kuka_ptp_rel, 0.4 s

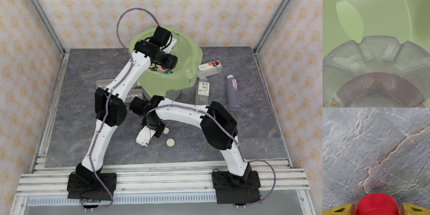R joints 59 122 94 -59 -1 -91, 211 51 36, -1 5 -100, 50 86 4, 30. L joints -28 138 144 -58 2 -1, 510 -21 188, 50 -35 -79, -52 -85 5, 53. Camera -151 37 947, 48 -3 -88, -2 -100 2

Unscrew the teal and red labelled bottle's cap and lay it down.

R: PTP_REL {A1 0.05, A2 -0.13, A3 0.01, A4 -0.05, A5 0.03, A6 0.12}
R: GRIP(0.0)
L: PTP_REL {A1 0.18, A2 -0.11, A3 -0.04, A4 -0.16, A5 0.46, A6 -0.01}
L: GRIP(12.6)
